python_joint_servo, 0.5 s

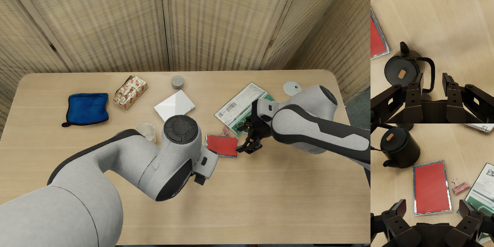R joints 104 -48 -117 -132 -14 142 -122, 498 -229 63, -4 58 -81, 95 -24 -22, 85. L joints -16 3 -20 -143 2 146 36, 381 -27 119, 0 0 -100, -88 47 0, 32. Camera 189 -30 880, 42 -1 -91, -5 -100 -1
right.servo_j([1.810, -0.833, -2.034, -2.296, -0.247, 2.471, -2.129])
right.gripper.move(0.085)
left.servo_j([-0.285, 0.060, -0.341, -2.496, 0.030, 2.557, 0.625])
left.gripper.move(0.032)

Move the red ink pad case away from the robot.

right.servo_j([1.860, -0.898, -2.069, -2.214, -0.270, 2.391, -2.195])
left.servo_j([-0.284, 0.058, -0.340, -2.501, 0.030, 2.557, 0.628])
